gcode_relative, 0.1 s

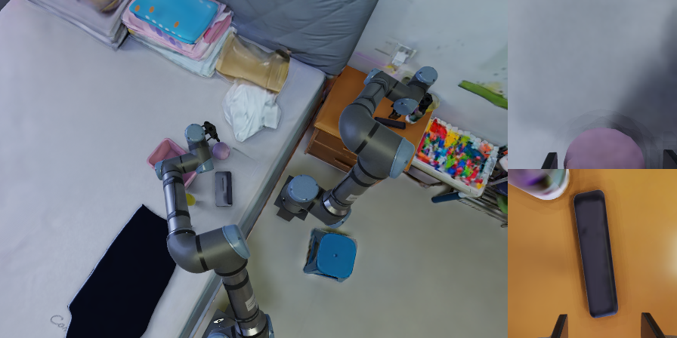R -209 -906 104, 0 0 -100, -16 99 0, 58. L 540 -329 38, 23 -10 -97, -88 41 -25, 79. Camera 46 -6 1445, 13 -24 -96, -88 -48 0

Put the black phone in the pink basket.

T2 G91 G1 X-3.7 Y2.2 Z12.1 A0.1 B0.0 C0.2 S79.9
